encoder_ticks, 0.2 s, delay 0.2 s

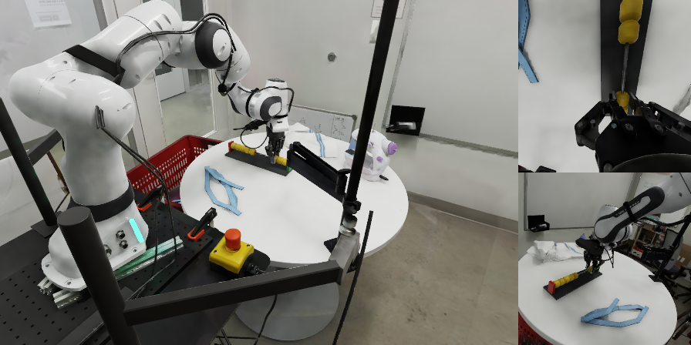R joints 4 68 -8 -74 10 143 84, 723 -23 41, 2 0 -100, 100 -1 2, 31. Camera -259 -560 687, 71 45 -54, 53 -85 0
2094,2816,1959,1204,2166,3671,3008,31

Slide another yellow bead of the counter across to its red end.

2137,2815,1963,1204,2166,3668,3063,0
